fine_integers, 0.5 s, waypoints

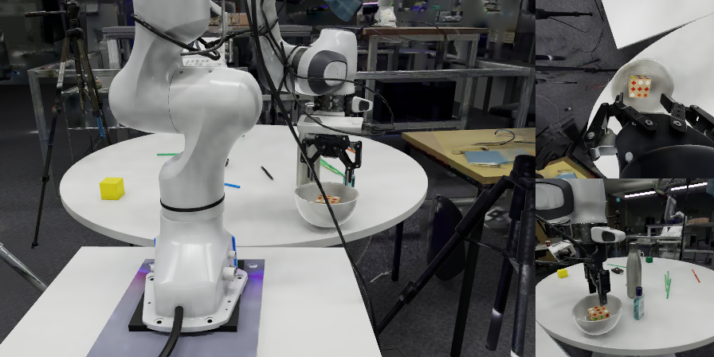R 277 -281 110, 1 -1 -100, 32 95 0, 81. Camera -728 -139 478, 94 1 -34, 1 -100 0
27719,-28143,11031,5131,30918,-94,8100

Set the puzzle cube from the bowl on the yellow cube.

27441,-27867,5715,5271,30994,3,8160
